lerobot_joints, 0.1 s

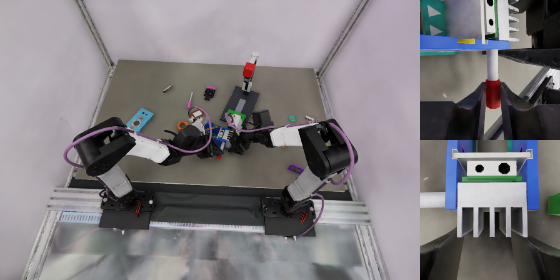R joints 23 93 35 7 -38 -35, 267 -93 21, 20 76 -62, 95 -30 -6, 59. L joints -52 93 30 32 6 -57, 207 -35 59, 44 -74 -51, -19 -63 75, 18. Camera -192 -1 869, 49 1 -87, 4 -100 2
{"right_j1.pos": 23.4, "right_j2.pos": 92.8, "right_j3.pos": 34.8, "right_j4.pos": 6.8, "right_j5.pos": -37.6, "right_j6.pos": -34.7, "right_grip.pos": 67, "left_j1.pos": -51.9, "left_j2.pos": 93.2, "left_j3.pos": 30.0, "left_j4.pos": 32.5, "left_j5.pos": 5.7, "left_j6.pos": -56.8, "left_grip.pos": 20}

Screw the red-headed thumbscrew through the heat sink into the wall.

{"right_j1.pos": 22.7, "right_j2.pos": 91.2, "right_j3.pos": 35.3, "right_j4.pos": 10.6, "right_j5.pos": -42.5, "right_j6.pos": -34.5, "right_grip.pos": 65, "left_j1.pos": -51.5, "left_j2.pos": 92.2, "left_j3.pos": 28.7, "left_j4.pos": 32.4, "left_j5.pos": 6.8, "left_j6.pos": -58.1, "left_grip.pos": 4}
